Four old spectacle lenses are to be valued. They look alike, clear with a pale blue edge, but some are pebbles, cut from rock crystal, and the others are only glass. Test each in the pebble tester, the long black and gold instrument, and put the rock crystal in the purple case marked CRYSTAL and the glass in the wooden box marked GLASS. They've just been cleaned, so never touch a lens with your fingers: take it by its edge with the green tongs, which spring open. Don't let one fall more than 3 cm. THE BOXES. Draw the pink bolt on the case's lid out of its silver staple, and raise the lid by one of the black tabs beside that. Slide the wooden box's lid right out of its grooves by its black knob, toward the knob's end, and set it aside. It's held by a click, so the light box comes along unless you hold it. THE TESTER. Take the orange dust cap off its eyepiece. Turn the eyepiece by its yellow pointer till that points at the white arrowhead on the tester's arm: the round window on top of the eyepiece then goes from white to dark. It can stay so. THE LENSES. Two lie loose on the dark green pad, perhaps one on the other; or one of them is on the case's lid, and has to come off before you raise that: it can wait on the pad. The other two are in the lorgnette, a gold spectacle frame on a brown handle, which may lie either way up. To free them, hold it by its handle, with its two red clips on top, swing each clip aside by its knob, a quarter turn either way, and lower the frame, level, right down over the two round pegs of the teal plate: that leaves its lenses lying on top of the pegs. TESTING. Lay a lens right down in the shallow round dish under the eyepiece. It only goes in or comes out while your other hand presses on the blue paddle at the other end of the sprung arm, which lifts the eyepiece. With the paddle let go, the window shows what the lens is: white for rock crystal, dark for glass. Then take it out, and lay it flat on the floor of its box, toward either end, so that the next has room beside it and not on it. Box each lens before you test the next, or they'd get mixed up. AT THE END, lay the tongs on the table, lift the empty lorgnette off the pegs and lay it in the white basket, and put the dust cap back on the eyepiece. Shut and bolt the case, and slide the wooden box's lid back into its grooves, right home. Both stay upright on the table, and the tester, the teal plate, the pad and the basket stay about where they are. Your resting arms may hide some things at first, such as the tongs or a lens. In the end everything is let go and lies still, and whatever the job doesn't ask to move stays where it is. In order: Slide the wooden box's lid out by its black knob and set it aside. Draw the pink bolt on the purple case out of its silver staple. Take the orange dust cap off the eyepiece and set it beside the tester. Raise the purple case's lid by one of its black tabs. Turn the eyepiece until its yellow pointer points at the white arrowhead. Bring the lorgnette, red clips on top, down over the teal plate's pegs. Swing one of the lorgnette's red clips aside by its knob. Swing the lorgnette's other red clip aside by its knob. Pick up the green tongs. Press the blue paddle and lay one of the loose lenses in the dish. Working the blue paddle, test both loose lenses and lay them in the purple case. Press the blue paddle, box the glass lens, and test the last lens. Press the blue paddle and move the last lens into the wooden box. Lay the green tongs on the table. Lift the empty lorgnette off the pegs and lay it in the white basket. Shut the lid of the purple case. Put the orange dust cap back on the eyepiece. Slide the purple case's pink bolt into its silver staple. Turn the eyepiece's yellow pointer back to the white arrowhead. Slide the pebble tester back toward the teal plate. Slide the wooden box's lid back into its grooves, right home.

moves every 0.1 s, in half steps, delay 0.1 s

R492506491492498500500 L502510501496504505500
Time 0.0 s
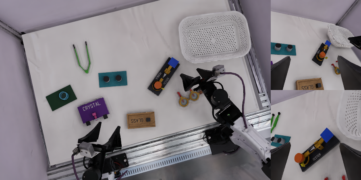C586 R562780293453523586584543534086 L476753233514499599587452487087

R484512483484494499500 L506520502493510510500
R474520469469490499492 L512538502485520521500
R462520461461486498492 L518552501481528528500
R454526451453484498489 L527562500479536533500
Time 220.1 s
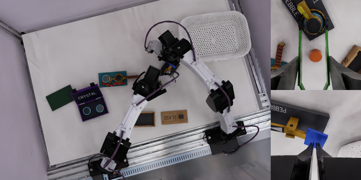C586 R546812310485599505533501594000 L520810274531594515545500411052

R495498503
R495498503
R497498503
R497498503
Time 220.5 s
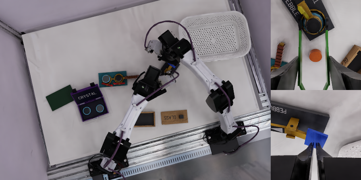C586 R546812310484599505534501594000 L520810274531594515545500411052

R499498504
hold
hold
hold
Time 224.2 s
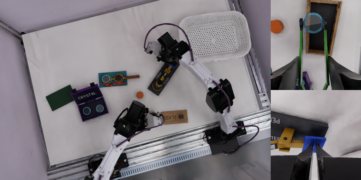C586 R545820311483598507533499594000 L505804238537592512512508401049

L510524480498514499490
L510524480498512499490
L511520485498510499490
L511516491498508499490
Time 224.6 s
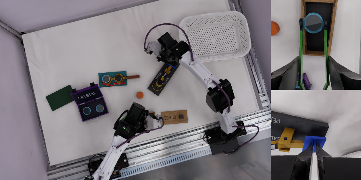C586 R545820311483598507533499594000 L505807236538592510508508401049

L510514495498508499490
L510512495498506499490
L509514492496506499490
L509514492496506499490
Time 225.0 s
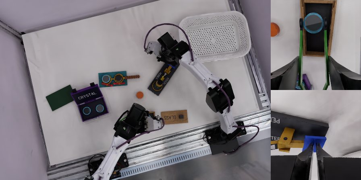C586 R545820311483598507533499594000 L506807236538592511507509401049

L506512494496506499490
L506508495
L502506499
L501506498
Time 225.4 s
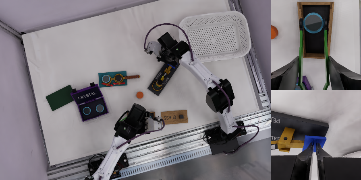C586 R545820311483598507533499594000 L507807235539592510505508400049

L501508498
L499506498
L498504499
hold
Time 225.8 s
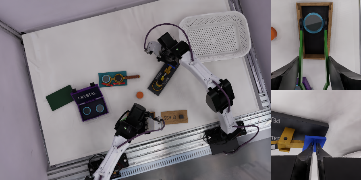C586 R545820311483598507533499594000 L507808235539592508504507400049

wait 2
L500502500
L502506501498498501490
L502512501495498503490
L503518503493498504490
L503520503493498504490
L505518506
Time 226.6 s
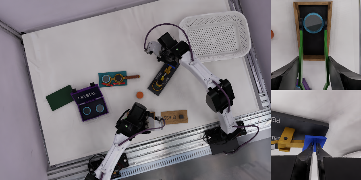C586 R546820311483598506533499594000 L507811235537593505504504400049

L505510506
L505508506500498500490
L503512503498498501490
L501514502
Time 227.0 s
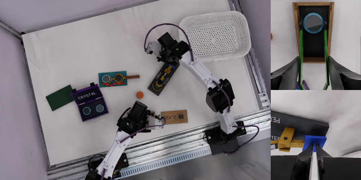C586 R546820311483598506533500594000 L507813236537593504504503400049

L502516501494498505490
L502516501494498505490
L502512501
L501504502
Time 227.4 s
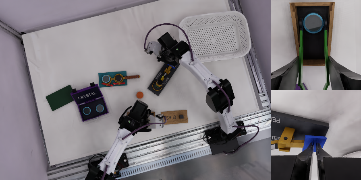C586 R546820311483598506533500594000 L508816236535594501504500400049

L501498504
L501496504
L501496504
L501496504
L501496504
L499496504
L499496504
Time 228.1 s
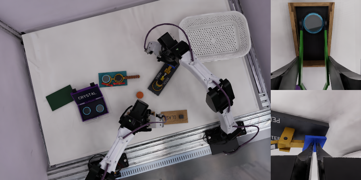C586 R546820311483598506533500594000 L508816235535594500504499400049

L499496504
L499498504
L499496504
L499496504
L499496504
L499498504
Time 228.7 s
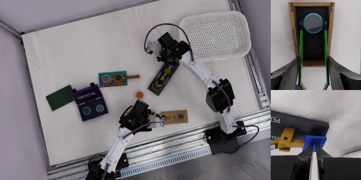C586 R546820311483598506533500594000 L508816236535594501505499400049

L501498502
hold
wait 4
L500500500501500498507
hold
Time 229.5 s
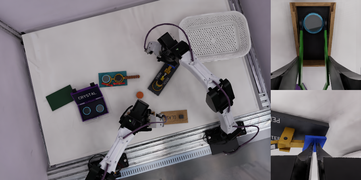C586 R546820311483598506533500594000 L508816236534594501505499400049

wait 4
L498500499
L499500498
hold
L501500496498502499508
hold
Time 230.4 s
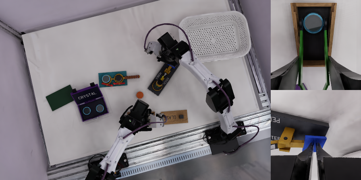C586 R546820311483598506533500594000 L508816236535594502505500400050

hold
hold
hold
hold
hold
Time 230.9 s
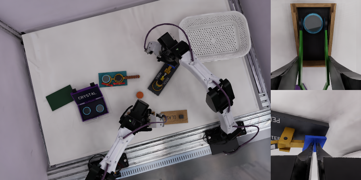C586 R546820311483598506533500594000 L508816236535594501505500400051

hold
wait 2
L498500499500500500509
hold
hold
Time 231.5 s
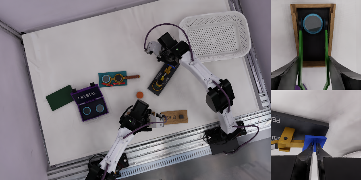C586 R546820311483598506533500594000 L508816236535594501504500400052

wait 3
L501488502505498497500
L503474505510498495500
L502470507512498493500
L503472505510498495500
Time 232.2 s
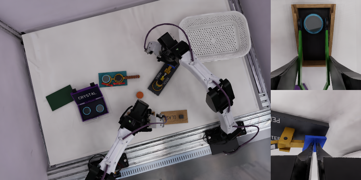C586 R546820311483598506533500594000 L508814236536593503504502400052

L496466501510498495500
L492460498510496495500
L489458503507488496500
L486462510505480497500
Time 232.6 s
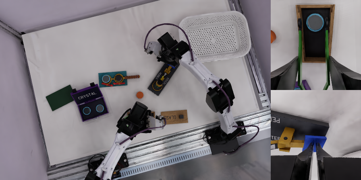C586 R546820311483598506533500594000 L508810236539592508504507400052

L481468521498464501500
L476470530495454503500
L472468537494444505500
L467474538493440508500
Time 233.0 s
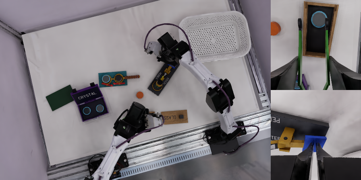C586 R546820311483598506533500594000 L506804238539591512517506402052

L464482537491438510500
L461486538491438510500
L459486540491436508500
L460486542493436508500
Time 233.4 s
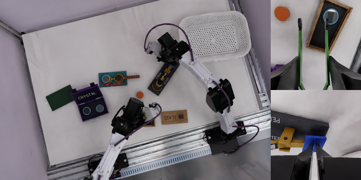C586 R546820311483598506533500594000 L502801243533593518544502410052

L459486544493436508509
L461488545493436508500
L459490546496436507500
L457492545496436507500
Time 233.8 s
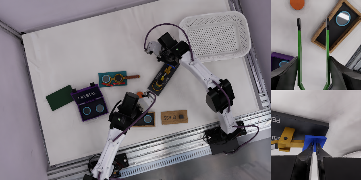C586 R546820311483598506533500594000 L498799247527594522564500423054

L457494545496436505500
L458494548498434506500
L458496550498434506500
L458496550498436506500
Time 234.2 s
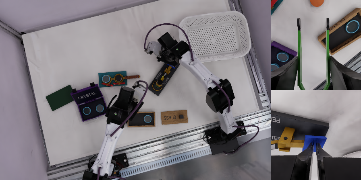C586 R546820311483598506533500594000 L493798252520595526582498443054

L455498551500436506500
L456500549500436506500
L456504549503434505500
L456504549503434505500
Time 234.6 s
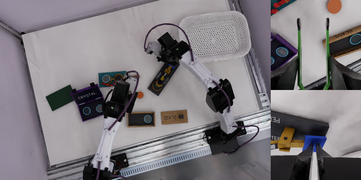C586 R546820311483598506533500594000 L488798258512595528596497471054

L455506551503434505500
L456506556505434506500
L456508556506434506500
L455510553508434507500
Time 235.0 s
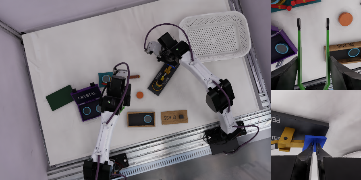C586 R546820311483598506533500594000 L484799263505596528600497495054

L454512555509434505500
L453514559511434505500
L454514561513438506500
L458514556512442508500
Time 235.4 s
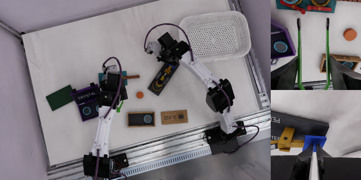C586 R546820311483598506533500594000 L479801267497596527598497522054

L463512552512450508500
L466510548512456508500
L468508544512462510500
L467508540512466510500
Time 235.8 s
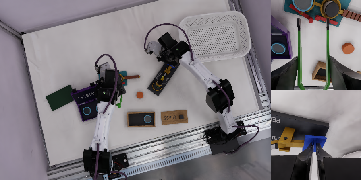C586 R546820311483598506533500594000 L476804271492596527591496541054

L467506538512468510500
L468506536512470510500
L468506536512470510500
L473506534510476509500
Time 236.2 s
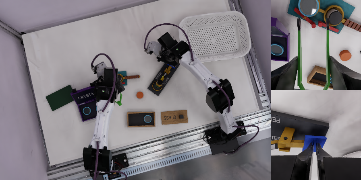C586 R546820311483598506533500594000 L474805273488595527586496551054

L476504530509482511500
L477500527509486511500
L477498527509490511500
L478498525507490511500
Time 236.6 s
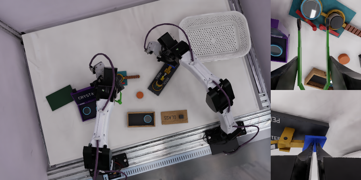C586 R546820311483598506533500594000 L474806274487595527584496554054

L480498525507490511500
L481498521508492509500
L485498514505494506500
L490500505
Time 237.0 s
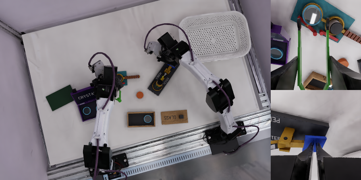C586 R546820311483598506533500594000 L472806276483594529582497557054

L496500501
hold
hold
hold
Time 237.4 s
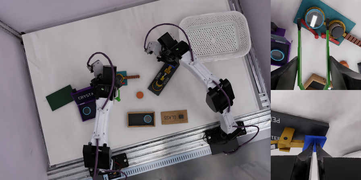C586 R546820311483598506533500594000 L471806277481594530582498558054

hold
L503502503
L502506507502502501500
L503506505
L503504503
L502510499498500499500
L503516497
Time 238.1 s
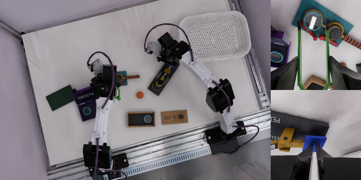C586 R546820311483598506533500594000 L471806278481593531581497558054

L503516497
L502520499496502501500
L503522497494502500500
L501520496
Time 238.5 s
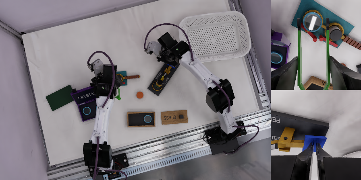C586 R546820311483598506533500594000 L471808278481594530581498558054

L501512496
L501504496
hold
hold
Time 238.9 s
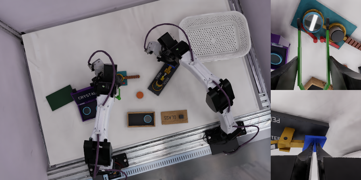C586 R546820311483598506533500594000 L471809278481594528582499558054

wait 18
L501500498500500500490
hold
hold
L502498501500500500490
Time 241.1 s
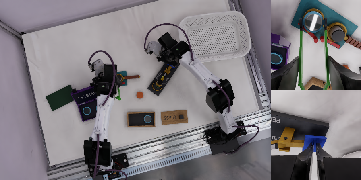C586 R546820311483598506533500594000 L471810278481594528582499558050

L502498501500500500490
L502498501500500500491
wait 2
L499486502504498499490
L499472502509498499490
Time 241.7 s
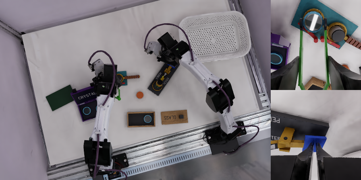C586 R546820311483598506533500594000 L471810278481594528582499558049

L499468502511498499490
L499466502511498499490
L506452500511500499490
L511442497511502499490
